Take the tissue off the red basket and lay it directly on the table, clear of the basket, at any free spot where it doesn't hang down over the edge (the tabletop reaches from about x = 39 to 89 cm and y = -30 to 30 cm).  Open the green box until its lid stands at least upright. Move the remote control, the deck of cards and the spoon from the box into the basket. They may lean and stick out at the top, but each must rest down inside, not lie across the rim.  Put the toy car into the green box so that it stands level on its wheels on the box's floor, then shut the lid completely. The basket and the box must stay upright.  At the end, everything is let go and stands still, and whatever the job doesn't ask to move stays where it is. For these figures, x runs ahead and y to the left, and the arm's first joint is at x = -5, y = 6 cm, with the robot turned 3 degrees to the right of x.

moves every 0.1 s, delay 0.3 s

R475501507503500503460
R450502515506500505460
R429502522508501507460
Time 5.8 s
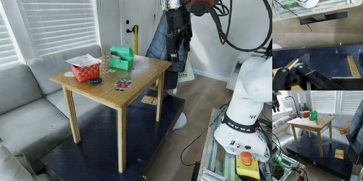C531 R537546380526596503439519423088e633484353

R418501526509502507463
R413501527509502507473
R412500528510502507484
R411499527510503507494
R411499526510503507500
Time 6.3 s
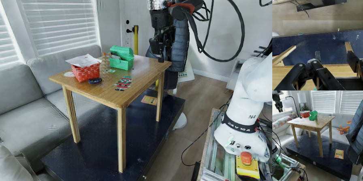C531 R516547387516598511438519424042e623481357

R410499526509503508500
R410499526509502508500
R410499526508502508500
R411500526508502508500
R411501525507503508500
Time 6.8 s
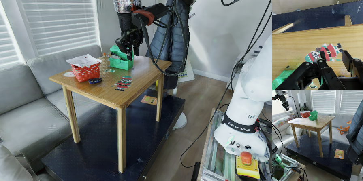C531 R489548396507597523435522427036e603479366

R412502524506503508500
R414503522505502507500
R416504520504502506500
R421505519504502505500
R427505518503503504500
